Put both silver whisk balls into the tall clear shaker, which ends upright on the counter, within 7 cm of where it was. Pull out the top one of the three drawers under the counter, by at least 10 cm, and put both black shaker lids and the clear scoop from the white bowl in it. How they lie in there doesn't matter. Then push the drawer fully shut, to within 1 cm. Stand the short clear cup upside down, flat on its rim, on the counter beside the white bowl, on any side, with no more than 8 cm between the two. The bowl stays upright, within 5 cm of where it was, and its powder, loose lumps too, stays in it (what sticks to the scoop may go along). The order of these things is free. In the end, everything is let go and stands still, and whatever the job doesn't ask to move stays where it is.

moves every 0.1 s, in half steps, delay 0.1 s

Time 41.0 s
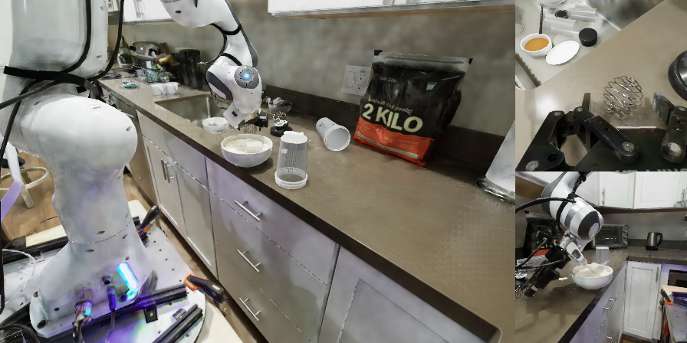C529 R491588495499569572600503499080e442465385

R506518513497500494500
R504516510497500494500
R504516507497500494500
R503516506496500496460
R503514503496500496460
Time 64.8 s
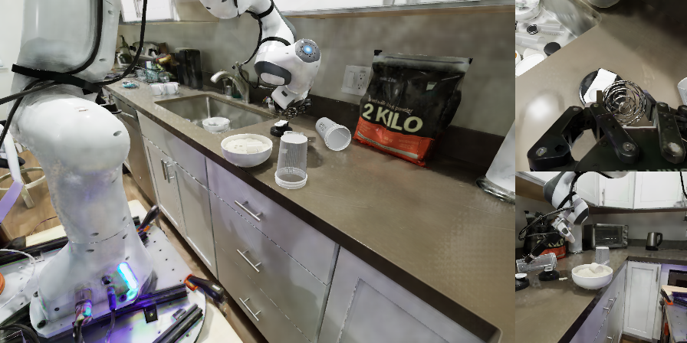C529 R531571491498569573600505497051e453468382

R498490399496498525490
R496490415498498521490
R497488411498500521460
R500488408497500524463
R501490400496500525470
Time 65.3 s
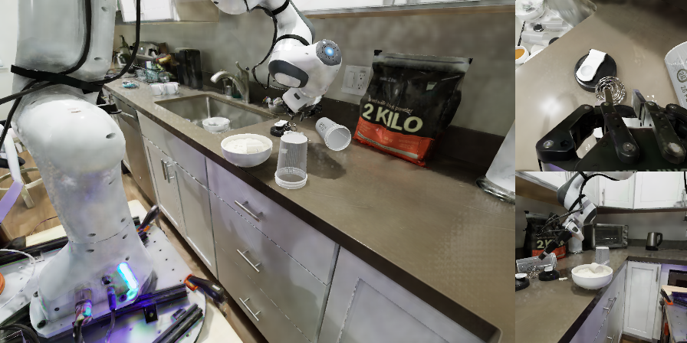C529 R536571478492568573599514497028e455466377

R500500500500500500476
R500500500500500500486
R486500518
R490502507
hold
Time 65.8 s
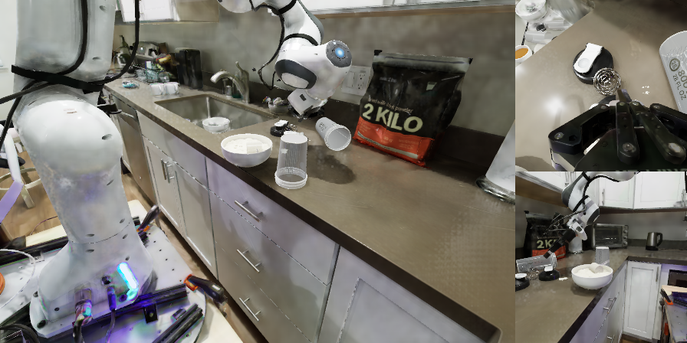C529 R538570474490568573599517497000e456466376

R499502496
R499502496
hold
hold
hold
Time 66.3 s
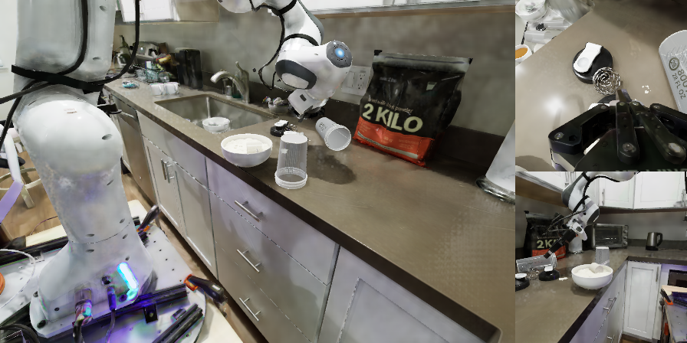C529 R538570474491568573598517497000e456466376

R496500501
R496500501
R496500501
hold
hold
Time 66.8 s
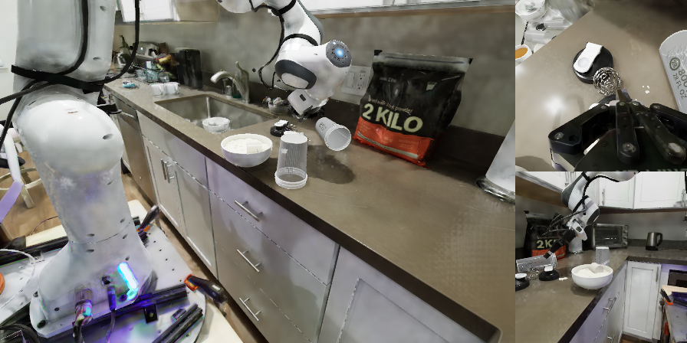C529 R538571474491568573598517497000e456466376

hold
hold
R496504504493492495515
R492506512486486491515
R491508519479480486529
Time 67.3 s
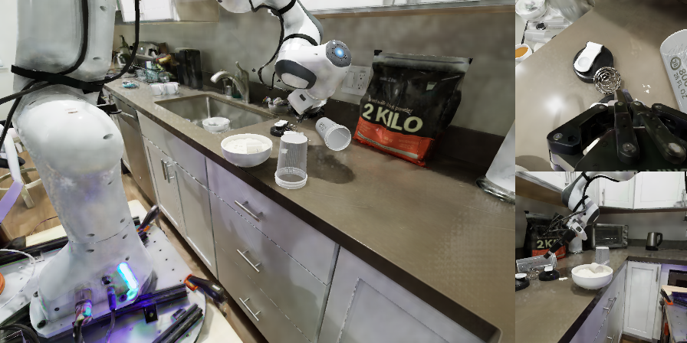C529 R537571474490569572599517498009e456466376

R493510528474476483519
R497512532473474482536
R500514533473474479527
R501516534473474479535
R503518533473474479526
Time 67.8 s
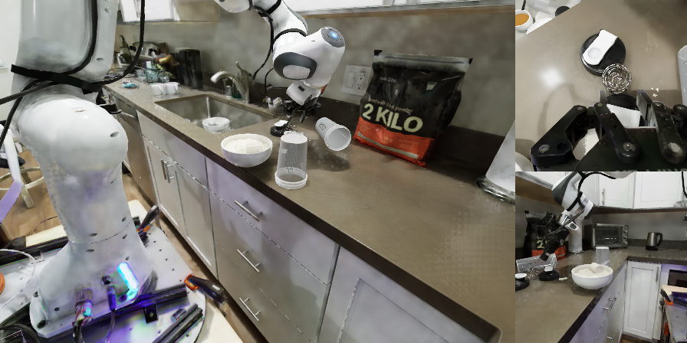C529 R534572478487581558599508512048e455467380

R502538541478480482523
R503554545482484486514
R507556540489490491505
R512556535493494493500
R514550530497498494500
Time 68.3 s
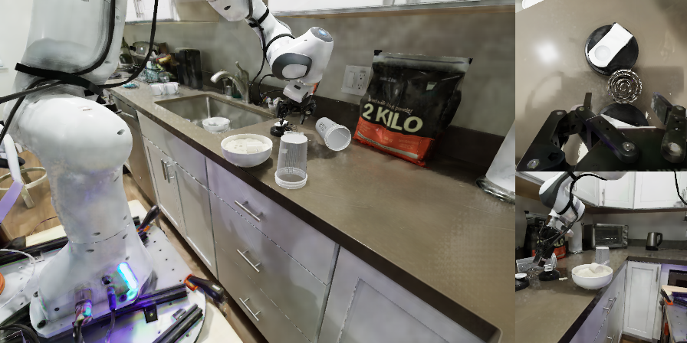C529 R531579484487588546597503523077e455472386

R513540526
R510532526
R510520523
R507516523
R507514523
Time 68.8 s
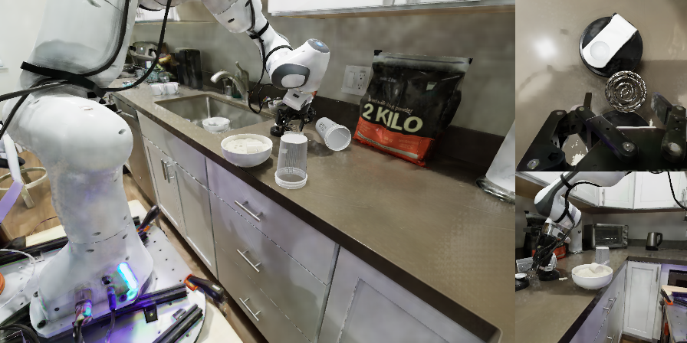C529 R531587486488589544597502523077e457476391

R507514523
R506516524
R506516524
R505514523
R505508520
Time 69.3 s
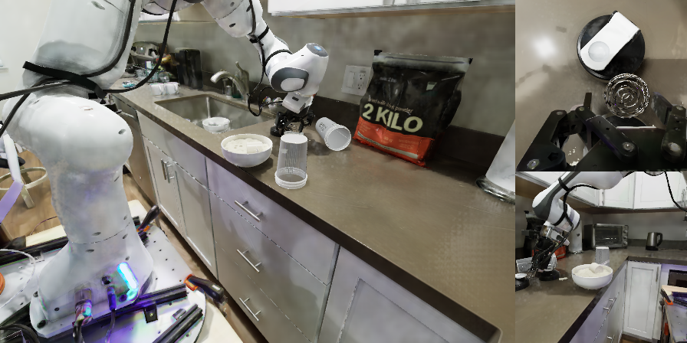C529 R531590488488589543597502523077e458477392

R506502519
R506500516
R506498516
R505500512
R504500507
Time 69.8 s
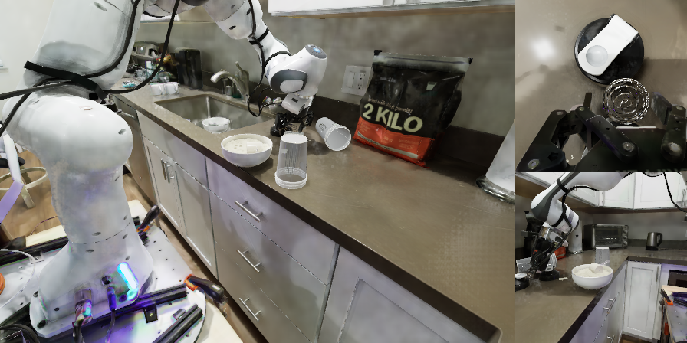C529 R531590490489589544597501523077e458478393

R504500502501498499460
R504500499501498499460
R503500497500498500460
R501500499500498500460
R499500499500500500460
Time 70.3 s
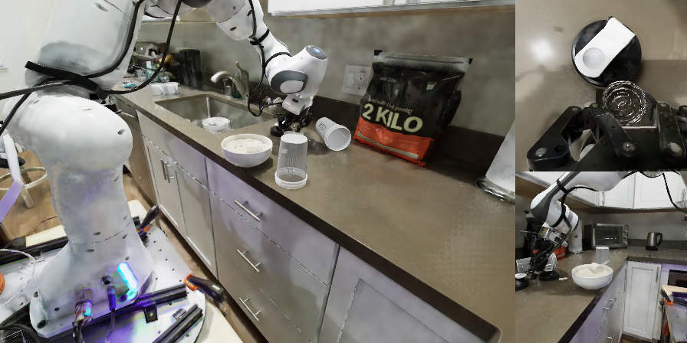C529 R532591490489589545597500523052e459479393

R497500500500500500460
R497500500500500500460
R497500500500500500460
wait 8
R503468497504502502490
R507438496510504502490
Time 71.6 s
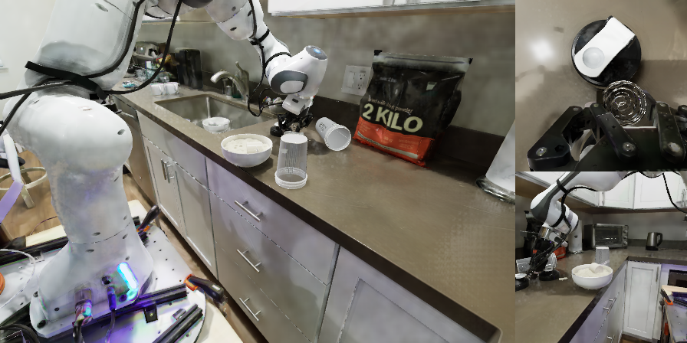C529 R532591490489588545597500523051e459478392

R517406477518506502490
R522384456525508504490
R519396426527508506490
R510418404525506507490
R501438397522502507490
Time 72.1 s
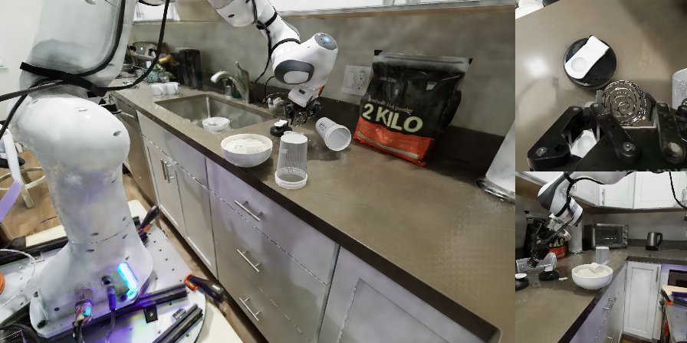C529 R539577487492582557598498517051e458473386

R490458417515500508490
R488460422517500506490
R490456423518500505490
R494452413521502505490
R492458426517500506490
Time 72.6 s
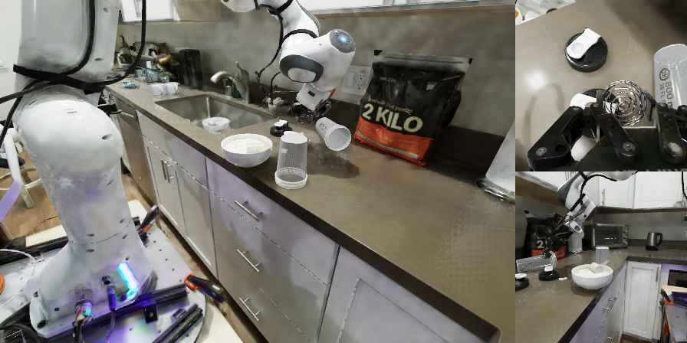C529 R542570472492574567599497514051e457467376

R497456422518500505490
R501456421521502505490
R506456414524502505490
R501464426521502505490
R512472427524502505490
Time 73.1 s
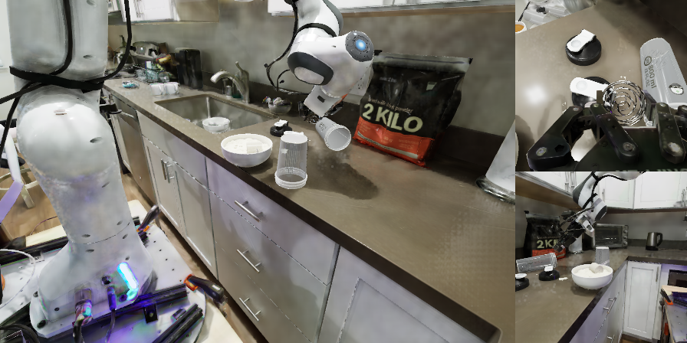C529 R546564459493565575599497511051e456463368

R523478430527502506490
R535484425532504506490
R527488443524502505490
R539512462524502505490
R548532484524502505490
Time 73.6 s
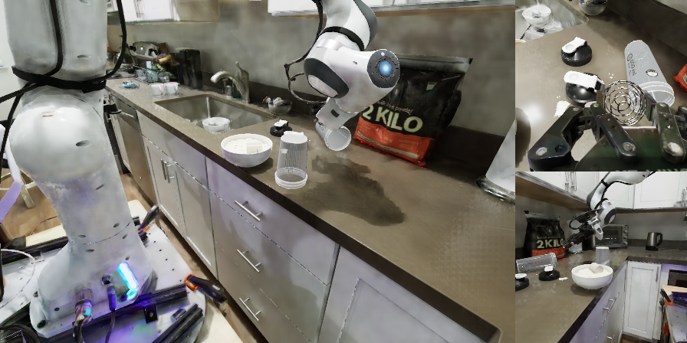C529 R553561446495552585600498507051e459463364

R564548496527502506490
R557544500520500504490
R563550507518500505490
R562548514518498505490
R560546521518498505490
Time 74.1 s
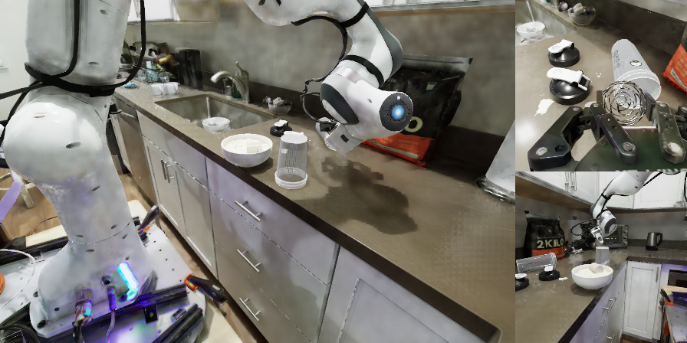C529 R561569444497540592600499504051e469470365

R556544520517498504490
R543532515513498502490
R530526518510498502490
R522518521507498502490
R516512523506496503490
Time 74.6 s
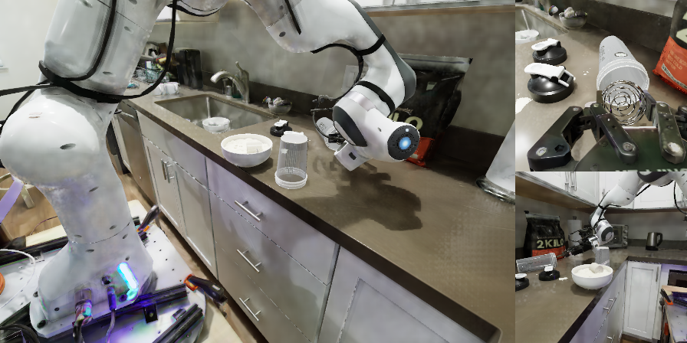C529 R569576447498533594600499503051e478479368

R512510522506496503490
R510510518506496503490
R509512516
R508512515
R508512515
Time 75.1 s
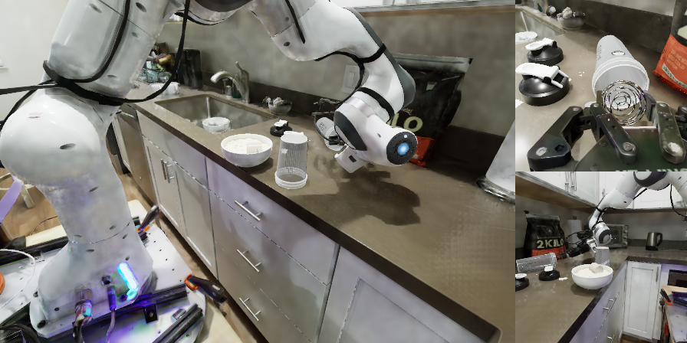C529 R570579450497532595600499503051e481482369

R507506510
R505502506
R504500504
R503498503
hold
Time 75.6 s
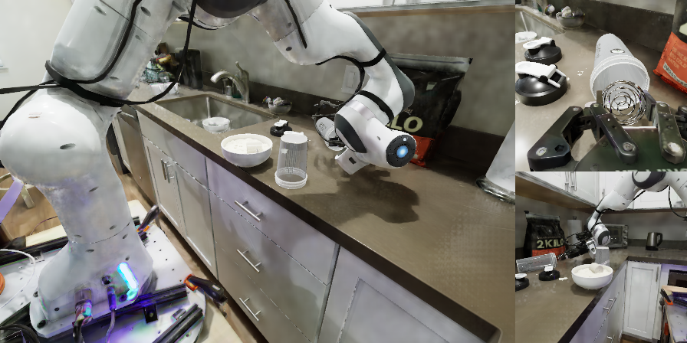C529 R571580452497531595600499503051e482484370

hold
hold
hold
hold
hold
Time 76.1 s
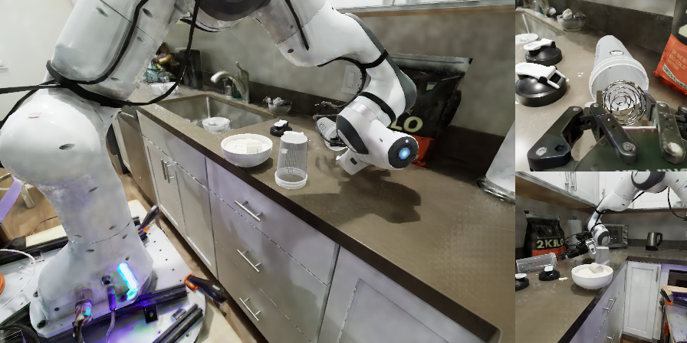C529 R571580452496530595600500504051e483485370

hold
hold
hold
hold
hold
R502506514
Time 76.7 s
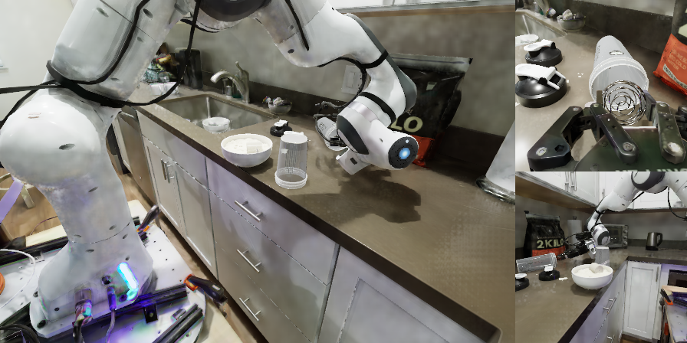C529 R571580452496530595600500504051e483485370

R505510533500496500490
R507510531
R507516537
R505520536
R504520537
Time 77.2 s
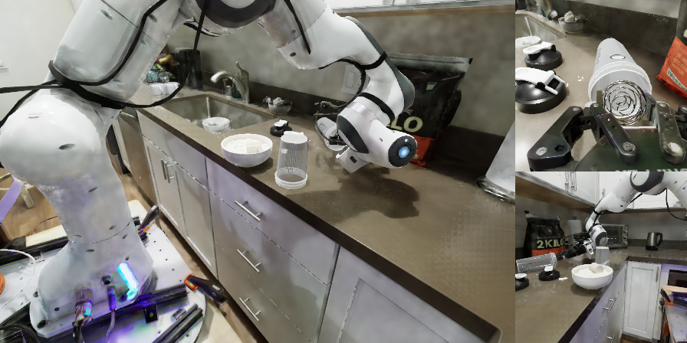C529 R571581456494529596600501506051e484487371

R504518531
R507516529
R509514525
R510512523
R509514525
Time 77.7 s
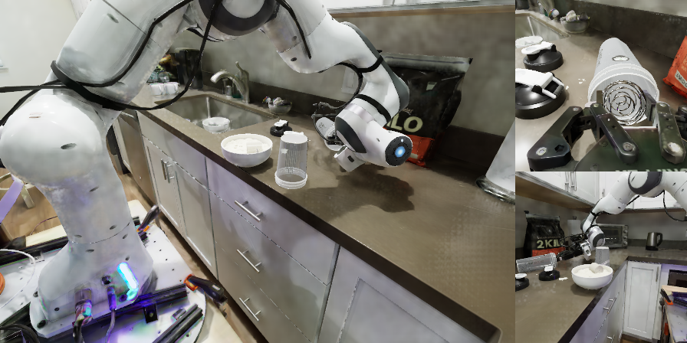C529 R571582461492528596600501508051e485489373

R510514526
R510514523
R510512518
R511510512
R511508509
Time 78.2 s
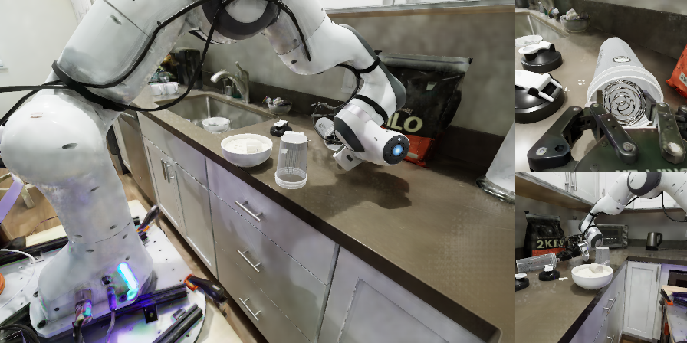C529 R570583464491529595600501509051e485490374

R511506506
R508504506
R504504504
hold
hold
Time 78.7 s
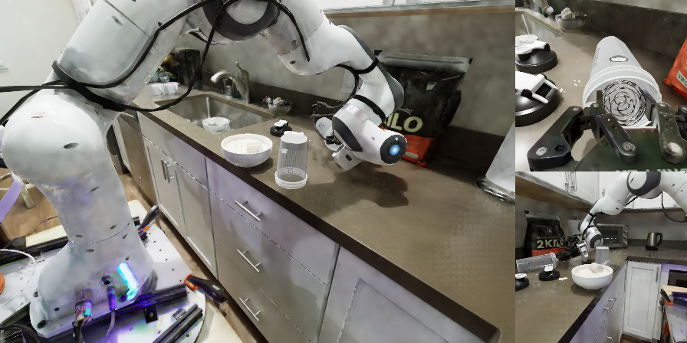C529 R571584465494530595600501506051e485491375

hold
hold
hold
hold
hold
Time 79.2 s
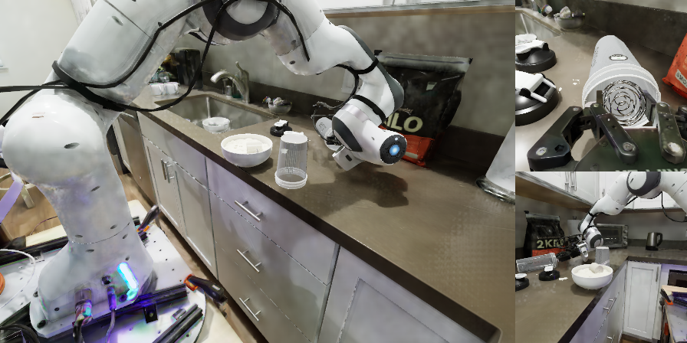C529 R572584465494530595600501506051e485491375

hold
R498484507
R499468511
R498452515
R496442517
R494436517
R494436514
R494452508
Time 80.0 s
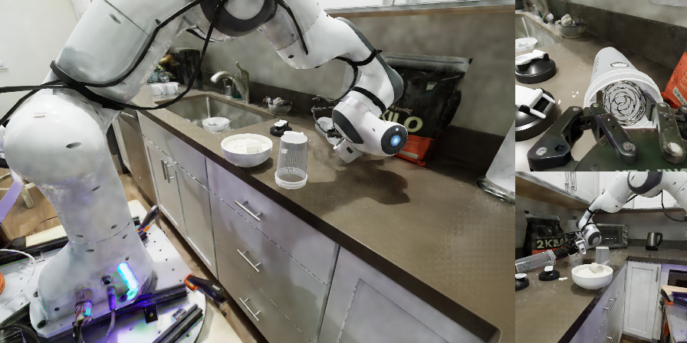C529 R572578468494529596600499507051e484489375

R493468501
R493484495
R490492492
R490494492498500504514
R490494492498500504505
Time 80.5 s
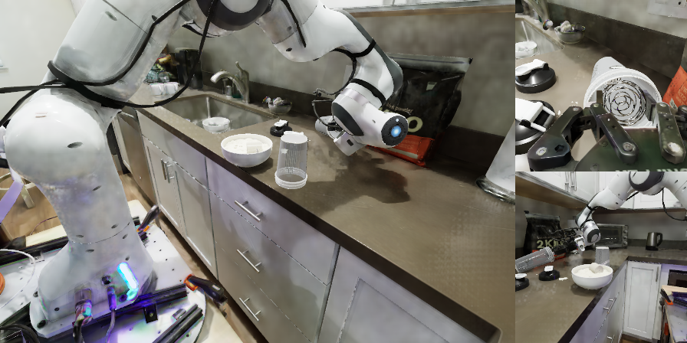C529 R573573470495528596600499506051e482487375

R490492492497500503505
R490494492
R492494494
R493496495
R494498497
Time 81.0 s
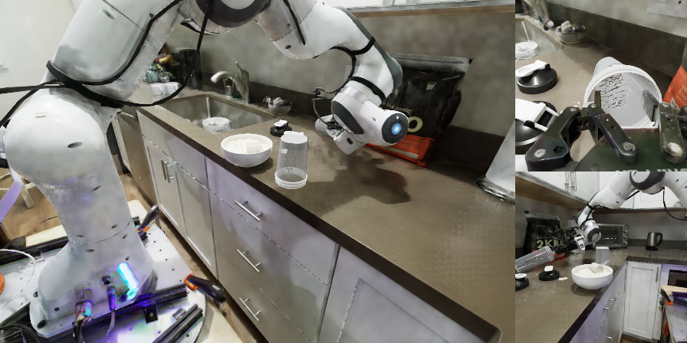C529 R572573469494529595600500506055e481486375

hold
hold
hold
hold
R503516497
R503532492
